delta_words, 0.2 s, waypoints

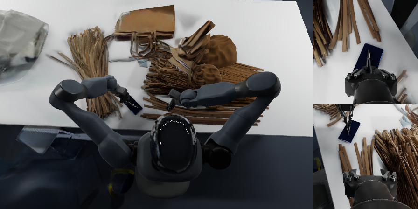R 65 1087 387, -33 91 23, 45 -6 89, 81. L -227 1183 414, 31 94 -15, -42 -1 -91, 14. Camera 1215, -2 95 33, 100 2 0

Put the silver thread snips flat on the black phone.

R right 7 up 3 away 2 tipaway 0 close 1 L right 1 down 3 away 2 tipaway 0 close 14
